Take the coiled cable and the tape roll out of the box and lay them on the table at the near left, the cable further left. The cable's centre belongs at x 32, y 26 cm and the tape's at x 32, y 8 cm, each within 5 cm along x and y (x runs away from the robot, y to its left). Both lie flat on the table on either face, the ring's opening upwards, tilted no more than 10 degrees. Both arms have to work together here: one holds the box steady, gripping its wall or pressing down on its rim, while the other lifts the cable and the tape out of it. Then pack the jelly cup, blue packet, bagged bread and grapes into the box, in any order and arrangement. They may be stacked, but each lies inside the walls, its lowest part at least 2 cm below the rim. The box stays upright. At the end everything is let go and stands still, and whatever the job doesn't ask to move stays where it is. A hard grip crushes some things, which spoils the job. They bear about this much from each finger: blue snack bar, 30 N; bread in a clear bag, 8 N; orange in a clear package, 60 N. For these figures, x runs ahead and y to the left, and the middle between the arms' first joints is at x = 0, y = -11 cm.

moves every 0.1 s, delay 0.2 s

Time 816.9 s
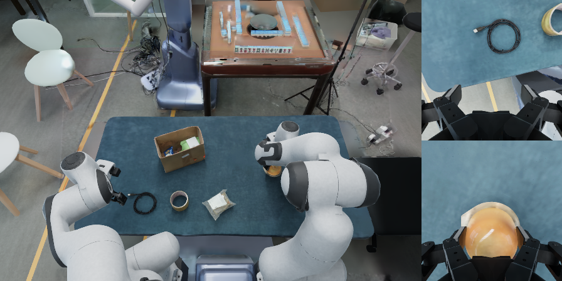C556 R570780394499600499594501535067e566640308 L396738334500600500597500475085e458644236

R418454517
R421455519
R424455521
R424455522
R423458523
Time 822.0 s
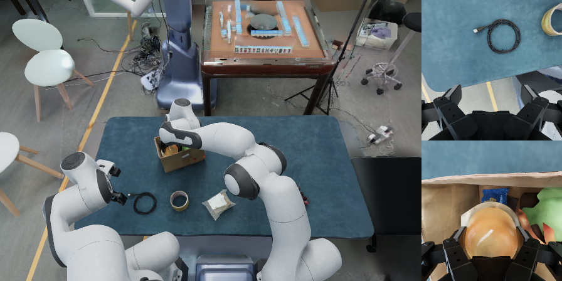C556 R440773414472595487590531531067e530674335 L396738334500600500597500475084e458644236

R496508505503498501514
R496507506503498501511
R496506506503498501511
R496506506503498501507
R497507504503498501500
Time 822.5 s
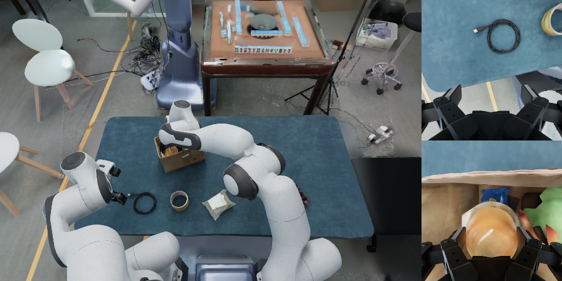C556 R439775413472595487590531531075e530675335 L396738334500600500597500475084e458644236

R498507503502498500500
R499507502
R499505501
R499502501
R498499501
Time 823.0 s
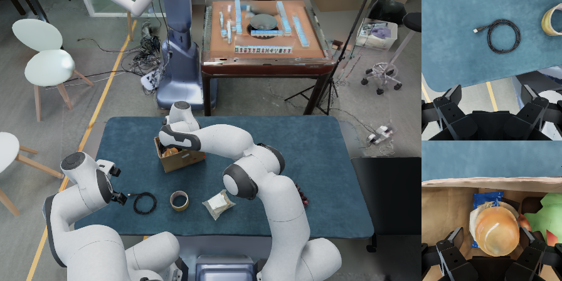C556 R439776414472595489589530533078e529675336 L396738334500600500597500475084e458644236

R498498501
R499497501
hold
hold
hold
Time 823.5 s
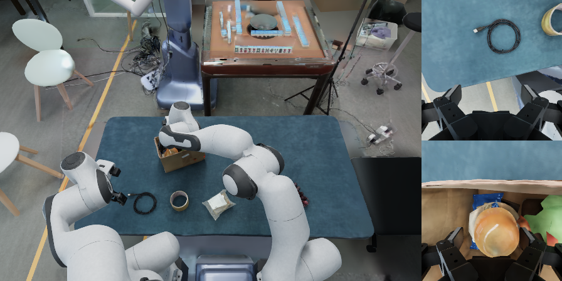C556 R438776415472595489589530534078e529676336 L396738334500600500597500475084e458644236

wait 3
R504490500
R507480501
R510467503
R513458503
R513442501
R512430498
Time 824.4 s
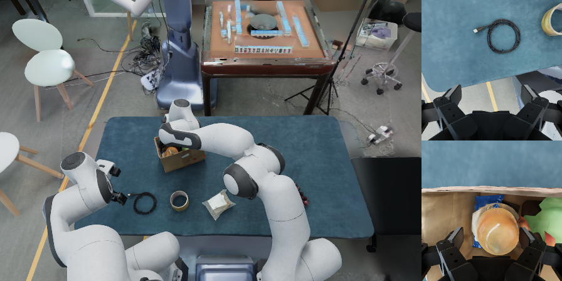C556 R438772416471595489589531533078e530675336 L396738334500600500597500475084e458644236

R520431492500500498507
R528436488501501496507
R552460479502502491507
R573482470503503487500
R591499463504503484500
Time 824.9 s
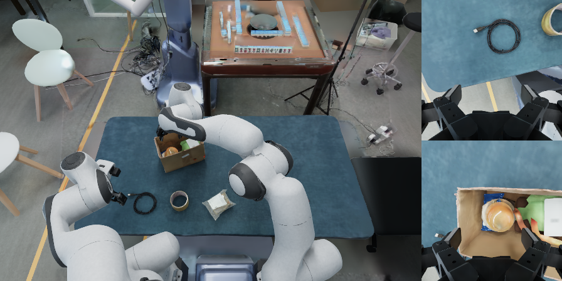C556 R443750418472596490589529535084e534666331 L396738334500600500597500475084e458644236

R602505458505504483500
R605506458507504483500
R605505457508504483500
R604507457507504487500
R601509457506505491500
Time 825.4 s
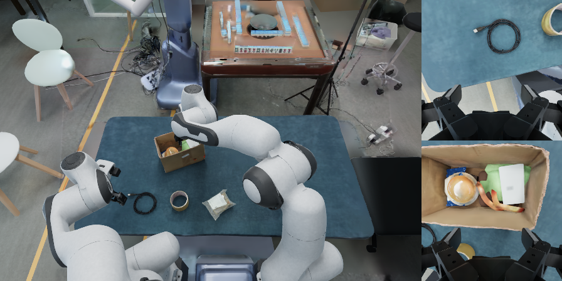C556 R470749409490599494593512536085e543651320 L396738334500600500597500475084e458644236

R601512458505505495500
R601515459504503497500
R600517459503503499500
R597518459502503500500
R594519459502503501500
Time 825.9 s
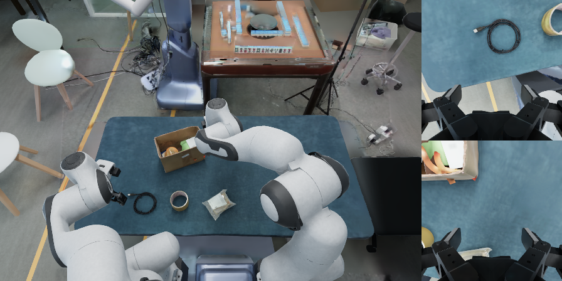C556 R503754398501600498594500533085e552639304 L396738334500600500597500475084e458644236

R591518458502503503500
R588518458502504503500
R587518458502504504500
R586517458502505504500
R585517458502505504500
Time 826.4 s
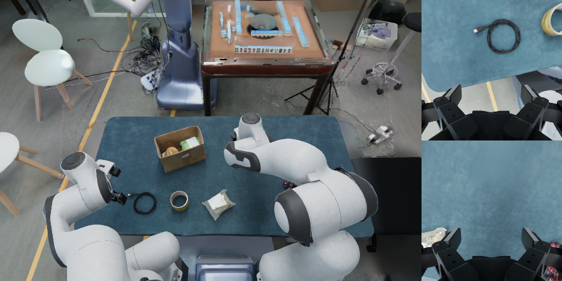C556 R537763387504600498594497533085e559634293 L396738334500600500597500475084e458644236

R584518459503505504500
R582518459503504504500
R581518460503504503500
R579518460503504503500
R571516464503504502500
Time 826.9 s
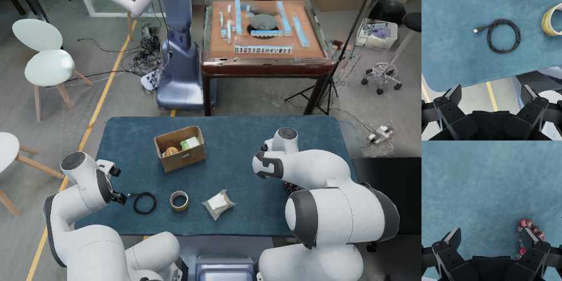C556 R570771376503600497595498530085e565633288 L396738334500600500597500475084e458644236

R563515467503504502500
R547512473502503501500
R534511479502502501500
R518508485
R509507489
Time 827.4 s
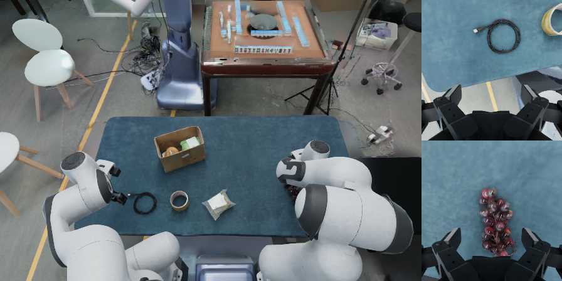C556 R595776366501600498596500528085e569633287 L396738334500600500597500475084e458644236

R503506490
R502505490
R502505491
R502505491
R502504491
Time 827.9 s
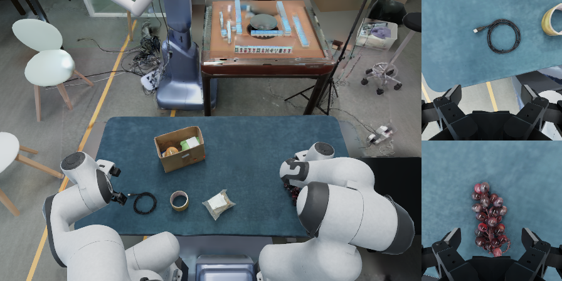C556 R598777365501600499596499528085e570633287 L396738334500600500597500475084e458644236

R501502493
R499500496
R498498500
R497497501
R497497502
